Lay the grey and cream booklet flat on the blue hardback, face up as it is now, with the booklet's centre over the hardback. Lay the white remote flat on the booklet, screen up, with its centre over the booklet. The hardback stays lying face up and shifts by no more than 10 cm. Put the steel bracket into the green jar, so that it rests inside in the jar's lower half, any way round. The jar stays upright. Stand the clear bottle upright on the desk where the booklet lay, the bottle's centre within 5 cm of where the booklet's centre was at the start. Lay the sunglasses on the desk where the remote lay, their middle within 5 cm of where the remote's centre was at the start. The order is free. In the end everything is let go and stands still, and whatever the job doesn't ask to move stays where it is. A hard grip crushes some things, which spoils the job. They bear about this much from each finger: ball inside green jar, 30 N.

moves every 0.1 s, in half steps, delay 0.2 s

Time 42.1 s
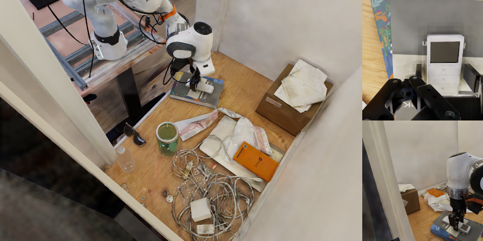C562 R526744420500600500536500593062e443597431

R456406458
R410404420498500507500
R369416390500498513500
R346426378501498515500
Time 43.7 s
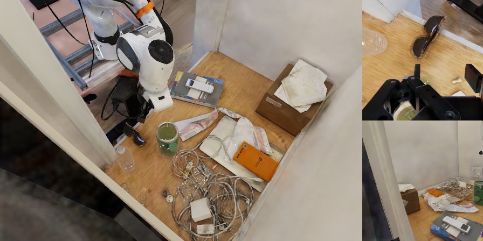C562 R469704355473596501519505598064e423586440

R431492348514482537500
R438504356514484535500
R462528405510490524500
R485544448509496514500
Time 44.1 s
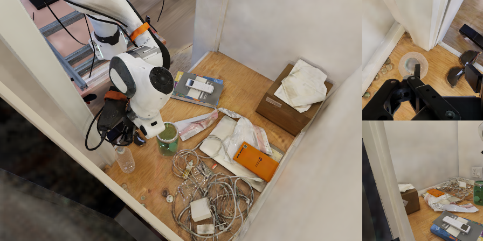C562 R454699331454589499507504600064e423595425

R498538482508500506500
R501518497508502504500
R501502502506502504500
R497494503505502503500
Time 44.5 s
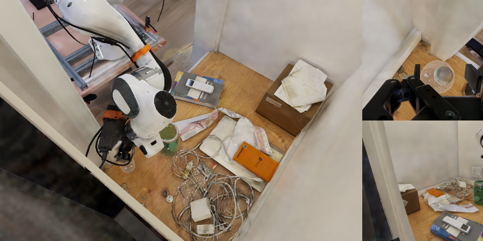C562 R451704322448586499502502600064e425604417

R497496503505502503500
R495498504505502503500
R497500505
R501504504
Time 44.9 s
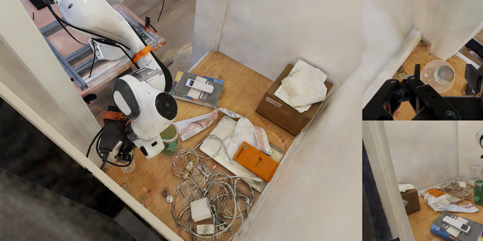C562 R451704322448585500503502600064e426604416

R503504501
R503504501
hold
hold
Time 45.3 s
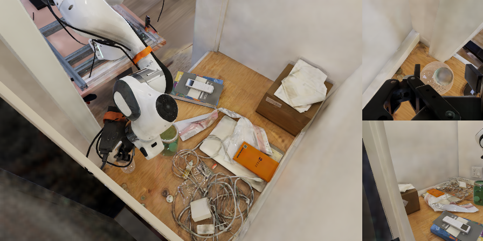C562 R451704322447585501503500600064e426605415

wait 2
R502510506
R501520508
R501530508
R501534508
R499534504
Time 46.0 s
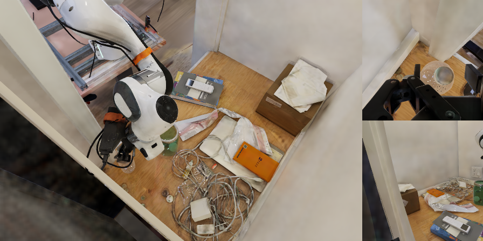C562 R451705322447585502503500600064e426606415

R501530502
R500522500
R499516498494500500500
R501510496492500501500
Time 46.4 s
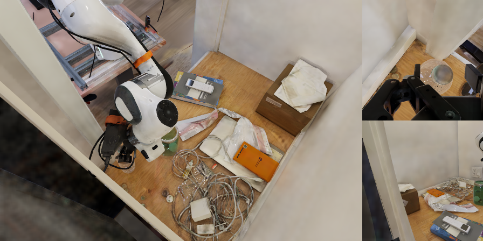C562 R451709323447585504503497600064e426607414

R501508496492500501500
R498508494492500501460
R498508494492500501460
R497508497494500500460
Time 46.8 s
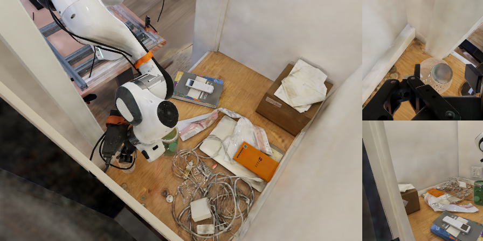C562 R452710323447585504503497600060e426608413

R496504499496500501460
R496500501498500501460
R497500503498500501462
R497500503498500501462
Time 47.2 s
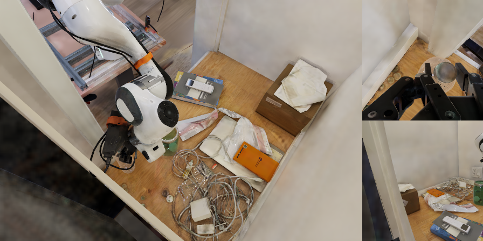C562 R452711322447585502503499600038e426608413

R497500503498500501462
hold
hold
hold
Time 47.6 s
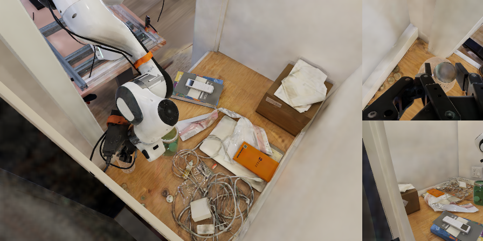C562 R451711323447585501503500600038e426607414

hold
R498472501
R498444501
R511414528502506499490
R528392558504510499490
